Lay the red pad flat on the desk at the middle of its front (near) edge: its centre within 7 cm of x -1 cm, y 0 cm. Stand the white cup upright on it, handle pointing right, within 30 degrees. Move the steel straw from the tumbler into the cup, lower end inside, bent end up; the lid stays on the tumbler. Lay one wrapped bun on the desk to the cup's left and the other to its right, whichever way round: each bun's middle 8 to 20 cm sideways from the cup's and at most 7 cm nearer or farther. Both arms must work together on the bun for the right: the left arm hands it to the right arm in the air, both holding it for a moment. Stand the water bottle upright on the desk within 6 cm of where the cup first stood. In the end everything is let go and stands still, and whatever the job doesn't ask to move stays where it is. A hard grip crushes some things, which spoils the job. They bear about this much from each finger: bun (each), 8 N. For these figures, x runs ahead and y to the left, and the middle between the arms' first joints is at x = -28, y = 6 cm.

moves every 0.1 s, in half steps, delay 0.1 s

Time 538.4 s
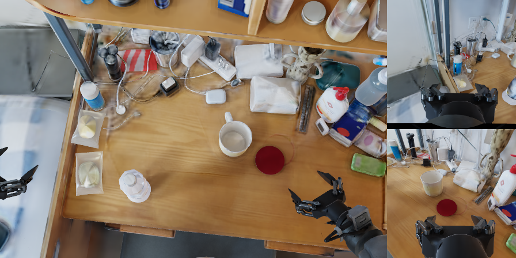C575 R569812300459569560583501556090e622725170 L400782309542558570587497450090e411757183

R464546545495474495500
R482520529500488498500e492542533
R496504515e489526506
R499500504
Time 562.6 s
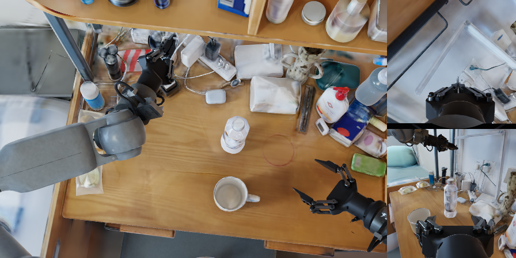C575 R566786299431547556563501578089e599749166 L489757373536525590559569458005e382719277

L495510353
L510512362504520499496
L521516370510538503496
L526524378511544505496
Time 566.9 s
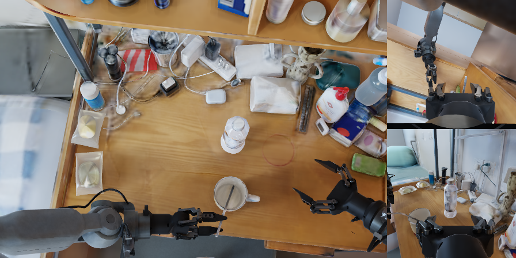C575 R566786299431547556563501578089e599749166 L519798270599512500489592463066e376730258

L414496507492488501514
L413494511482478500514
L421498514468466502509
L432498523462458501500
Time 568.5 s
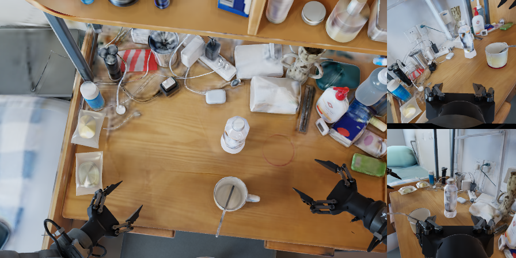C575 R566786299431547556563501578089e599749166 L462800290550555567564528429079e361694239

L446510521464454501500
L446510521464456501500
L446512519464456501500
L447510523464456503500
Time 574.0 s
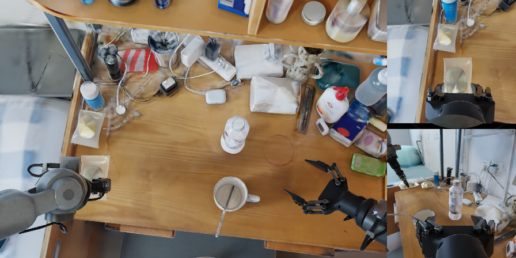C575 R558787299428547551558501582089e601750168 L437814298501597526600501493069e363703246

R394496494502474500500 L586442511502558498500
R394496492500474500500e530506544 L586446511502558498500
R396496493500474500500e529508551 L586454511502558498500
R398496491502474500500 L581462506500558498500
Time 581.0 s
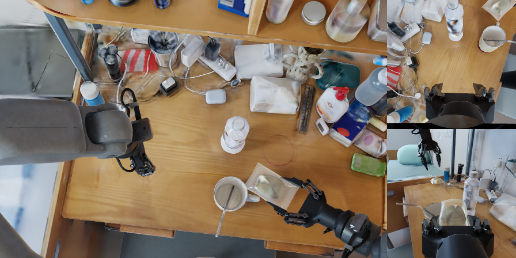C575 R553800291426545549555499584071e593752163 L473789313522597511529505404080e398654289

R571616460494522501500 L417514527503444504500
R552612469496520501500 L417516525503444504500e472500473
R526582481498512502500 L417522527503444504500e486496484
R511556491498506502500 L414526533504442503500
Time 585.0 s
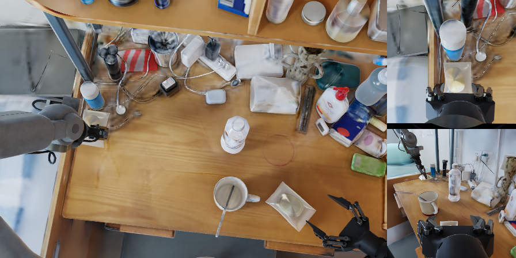C575 R576798280434546559567501575085e594738152 L430830337504597526599500483073e388683290

L504498501
hold
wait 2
L504480487
L507458473
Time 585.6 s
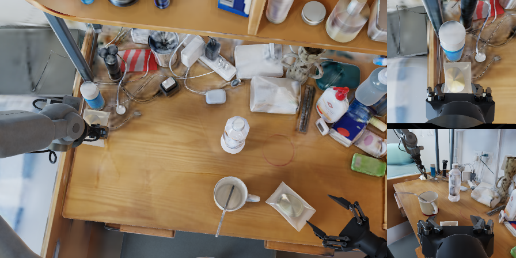C575 R576798280434546559567501575085e594738152 L431829337504596526599500483071e387682290

L510442468e460478453
L512434470e457480447
Re506492497 L512456486
Re506492497 L510484497
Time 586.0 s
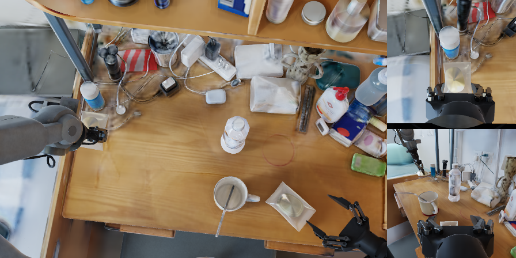C575 R576798280434546559567501574085e594738152 L432818332504597526599500483071e382678283

L499500496
L497502496
L497502496
L497502496
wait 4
L524502481500504500500
L550504463500506500500
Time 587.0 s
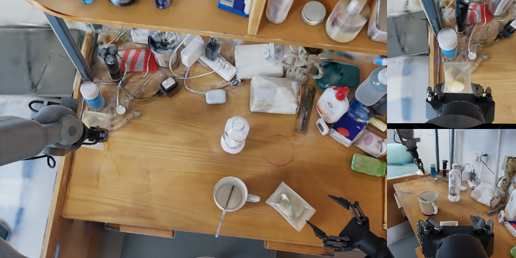C575 R576798280434546559567501575085e595738151 L433817331504596526599500483071e381678282

L589508442500510498500
L608508431502512498500
L618510418500516498500e534540542
L618510416498516498500e538550543
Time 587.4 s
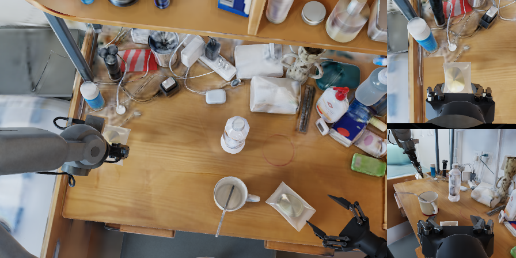C575 R576798280434546559567501575085e595738151 L449819320505596526597501476071e387681289

L619508420499514496500
L619508422500514498500
L613510421498514498500
L613508423500514498500e575568547
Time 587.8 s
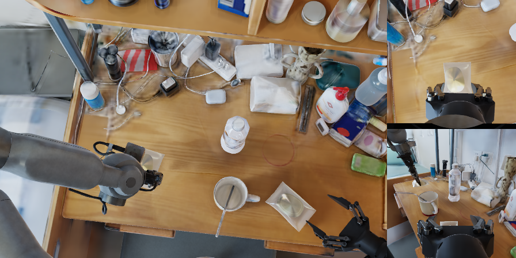C575 R576798280434546559567501575085e595738151 L471821304508596525594501467071e398690299

L587512440500510498500e556564529
L569514455497508496500
L538520483
L524524495
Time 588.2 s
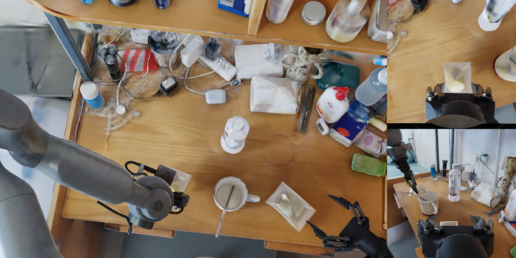C575 R576798280434546559567501575085e595738151 L487824293510597524592500460071e410701306

L512528502
L513530504
L509518507502498500512
L505506505502498500512e500512498
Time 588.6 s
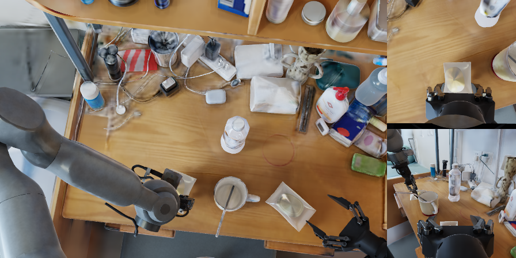C575 R576798280434546559567501575085e595738151 L489829292510597524592500460072e414705307

L503500506502498498509e496508497
L503500504
L503500504
hold
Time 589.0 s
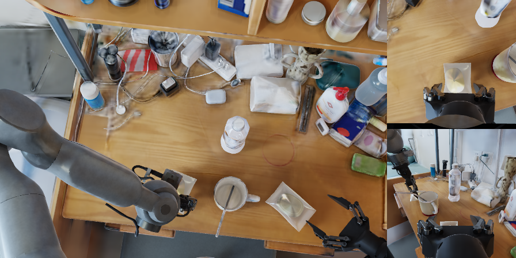C575 R576798280434546559567501575085e595738151 L490829293511596524592500461082e413705306

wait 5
L497474494
L494448489
L480422488
L467408496
L448398507e404438448
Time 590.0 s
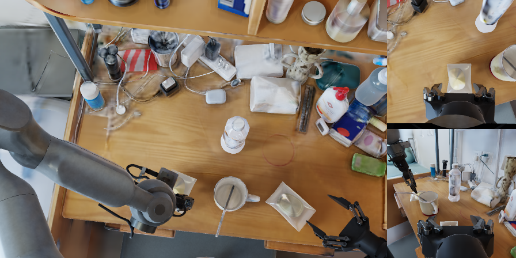C575 R576798280434546559567501575085e595738151 L486818292510596525592500461082e408699304

L441396512e389440426
L453418510
L469438508
L484468500
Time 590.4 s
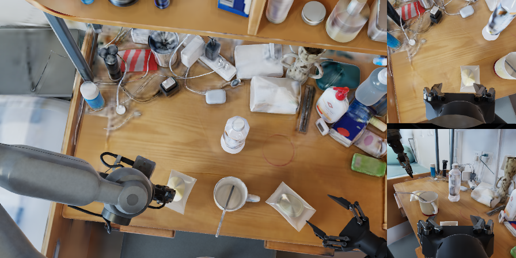C575 R576798280434546559567501575085e595738151 L475800295510596525592500461082e390687293

L496488497
L499500492
L499500494
L497500494
L497500494
hold
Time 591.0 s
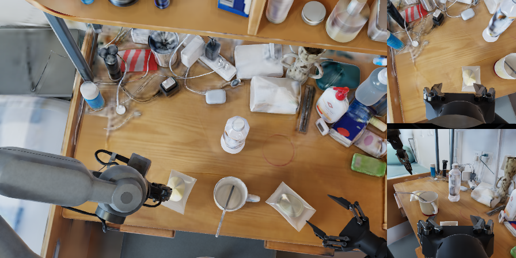C575 R576798280434546559567501575085e595738151 L475798295511596525592500461082e388686290

hold
hold
hold
hold
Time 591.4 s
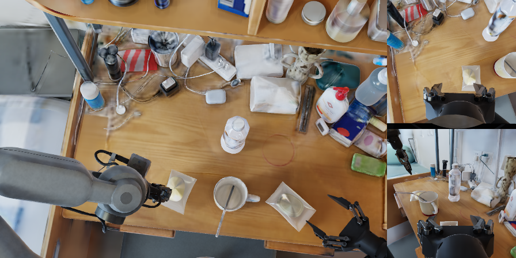C575 R576798280434546559567501575085e595738151 L475798295511596524592500461082e387686290

hold
hold
hold
hold
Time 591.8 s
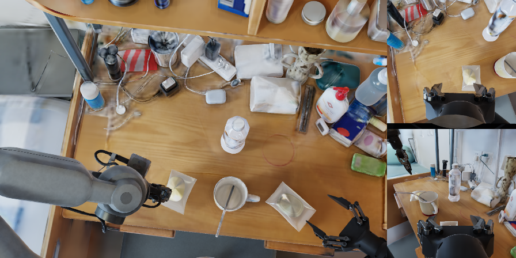C575 R576798280434546559567501575085e595738151 L475798295511596524592500461082e387686290

hold
hold
hold
hold
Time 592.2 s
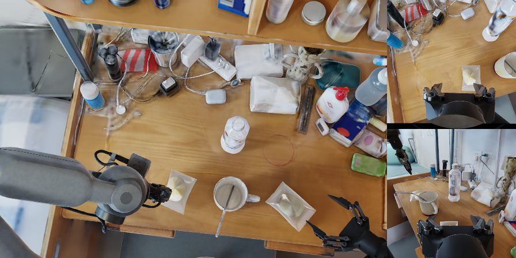C575 R576798280434546559567501575085e595738151 L475798295511596524592500461082e387686290

done
